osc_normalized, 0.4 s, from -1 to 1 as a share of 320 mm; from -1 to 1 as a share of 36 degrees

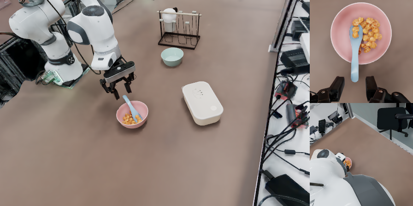R 416 -97 84, 6 -4 -100, -55 -83 0, 39. Camera 882 -599 742, -35 56 -75, 91 41 -12

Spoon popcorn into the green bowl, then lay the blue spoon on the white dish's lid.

[0.005, 0.000, -0.038, 0.000, 0.000, 0.000, -0.24]
